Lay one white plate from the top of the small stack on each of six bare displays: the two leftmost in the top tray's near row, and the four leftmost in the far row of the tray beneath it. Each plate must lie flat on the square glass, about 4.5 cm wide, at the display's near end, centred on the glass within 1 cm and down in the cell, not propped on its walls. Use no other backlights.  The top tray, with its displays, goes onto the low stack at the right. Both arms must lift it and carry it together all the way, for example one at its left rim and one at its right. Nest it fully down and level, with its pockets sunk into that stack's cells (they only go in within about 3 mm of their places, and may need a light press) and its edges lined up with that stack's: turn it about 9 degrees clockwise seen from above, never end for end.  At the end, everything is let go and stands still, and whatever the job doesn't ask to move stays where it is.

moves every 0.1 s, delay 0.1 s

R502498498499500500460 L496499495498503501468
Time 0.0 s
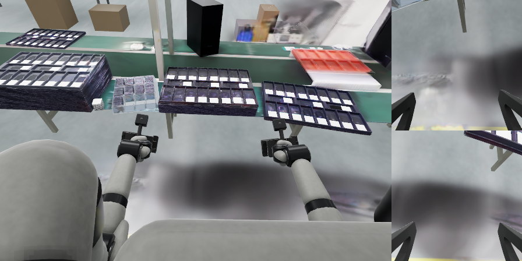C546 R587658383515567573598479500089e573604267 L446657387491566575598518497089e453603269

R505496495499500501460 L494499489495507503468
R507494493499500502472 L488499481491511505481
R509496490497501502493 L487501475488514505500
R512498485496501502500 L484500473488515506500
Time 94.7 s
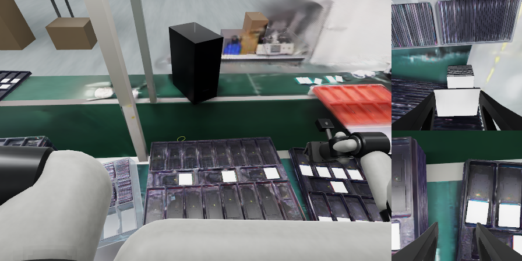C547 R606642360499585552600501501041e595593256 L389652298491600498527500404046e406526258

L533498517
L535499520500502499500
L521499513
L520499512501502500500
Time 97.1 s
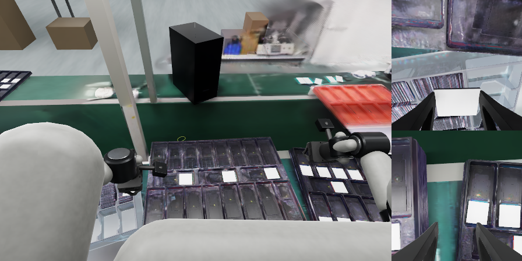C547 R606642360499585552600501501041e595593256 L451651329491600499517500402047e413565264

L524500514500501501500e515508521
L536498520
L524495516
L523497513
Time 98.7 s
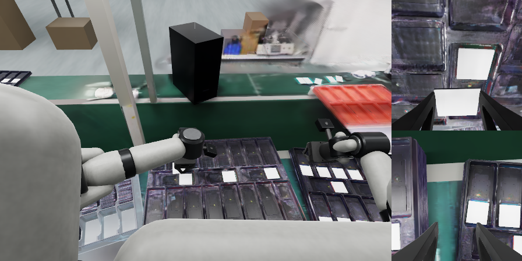C547 R606642360499585552600501501041e595593256 L493649350491600500512501401047e443574292

L524501512499501501500
L535499516
L528496511
L527496511501502499500e522493512
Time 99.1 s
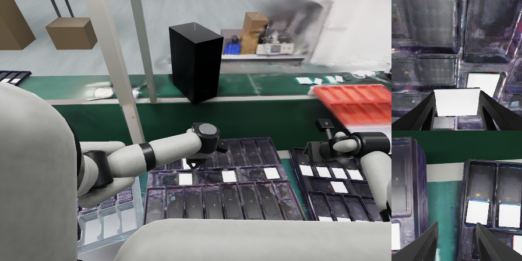C547 R606642360499585552600501501041e595593256 L500650354490599499512500401047e451574296

L525500512e526492513
L530499515501502499500
L528496512501503498500
L521499510
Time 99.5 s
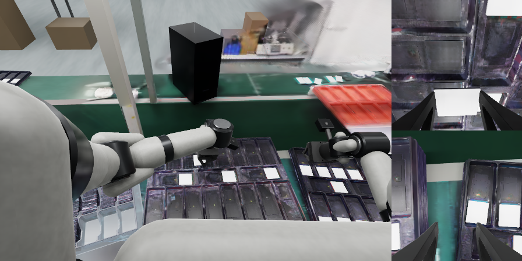C547 R606642360499585552600501501041e595593256 L510651358490599499510500400047e461573300

L513503510
L512504508
L514503505
L512503503
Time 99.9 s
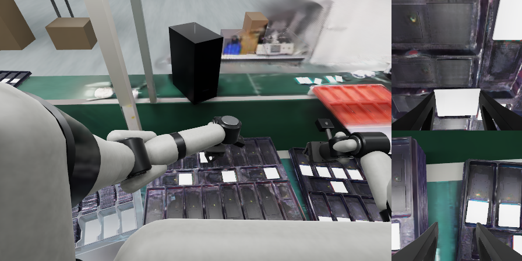C547 R606642360499585552600501501041e595593256 L515651361490599499509500400047e467573302

L507502502
L504504502
L501507501
L501509500
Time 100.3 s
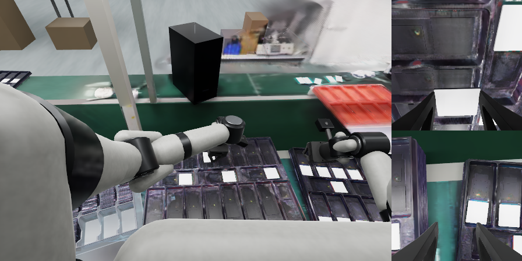C547 R606642360499585552600501501041e595593256 L517652362490600500509501400047e470573302

L501508500
L501504500
L501502500
hold
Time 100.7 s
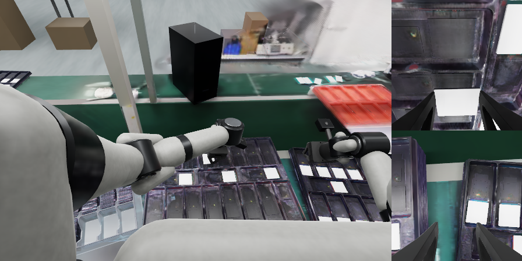C547 R606642360499585552600501501041e595593256 L517655362490600499509500400047e471574302

hold
hold
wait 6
L499504502500501500500
L497507503
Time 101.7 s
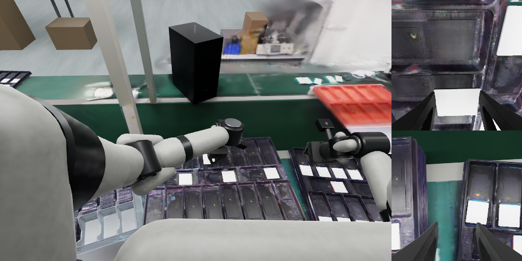C547 R606642360499585552600501501041e595593256 L517655362491600500509501400047e471575301

L496506501
L498506499
L500507500
L499508500
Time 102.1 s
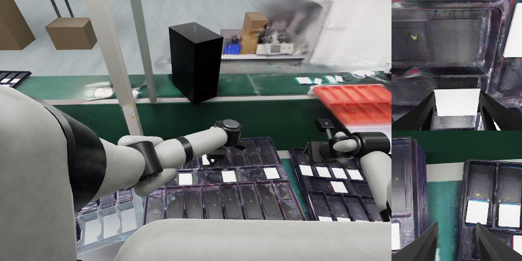C547 R606642360499585552600501501041e595593256 L516658363490600500508501400047e472575301

L500506499
L500504499
L500505500
L500504500
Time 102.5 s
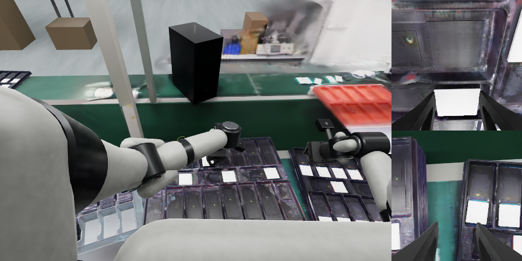C547 R606642360499585552600501501041e595593256 L516660363491600500508501400047e473576301

hold
hold
hold
hold
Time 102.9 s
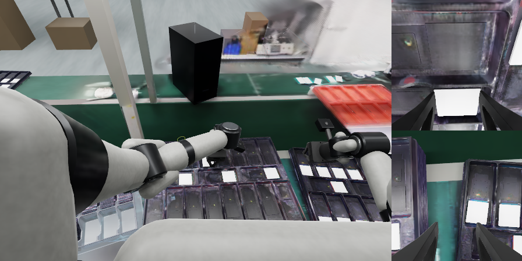C547 R606642360499585552600501501041e595593256 L517661363491600500508501400047e474576301

hold
L499499500500500501506
L499500500499500501506
hold
hold
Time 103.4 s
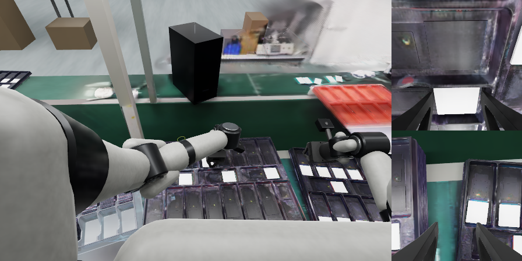C547 R606642360499585552600501501041e595593256 L516661363490599499509500400051e474576301

L500498500
hold
hold
hold
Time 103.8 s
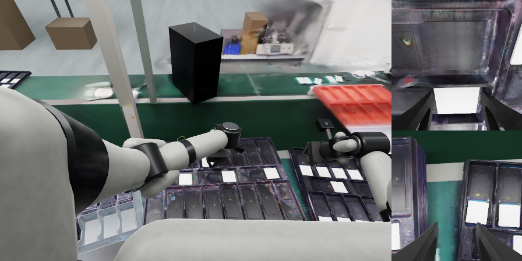C547 R606642360499585552600501501041e595593256 L516661363490599499508500400052e474576301

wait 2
L500490500
L500480500
L488470496
L474468489
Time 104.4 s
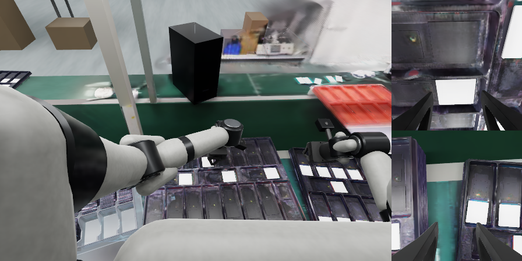C547 R606642360499585552600501501041e595593256 L517655362490600499508500400052e471574301

L460483485500498502500
L456497484500497502500
L459505481499497501500
L476505487
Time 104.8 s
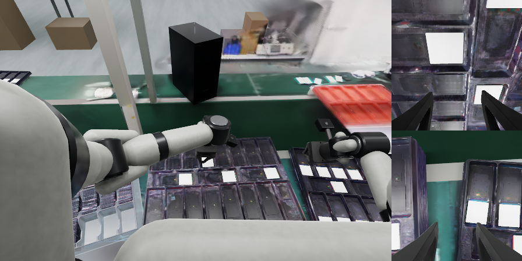C547 R606642360499585552600501501041e595593256 L505647357490600500509501400052e456571300

L477504487
L474502484
L463504480500498501500
L472506487500497501500
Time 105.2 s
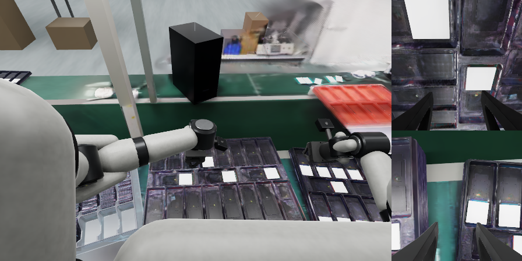C547 R606642360499585552600501501041e595593256 L495647352491600500510501400052e445571296

L475506486e480494490
L476502484e477492488
L464501483500499501500
L473502490
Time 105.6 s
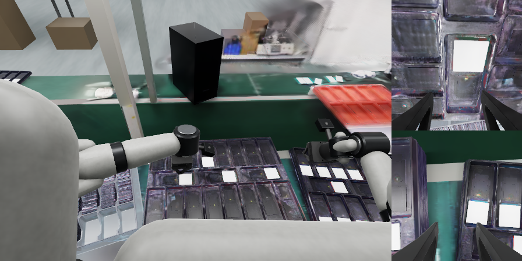C547 R606642360499585552600501501041e595593256 L485648347491600499512501401052e436569291

L477504487499498500500
L475501486
L464502482500498500500
L473504488
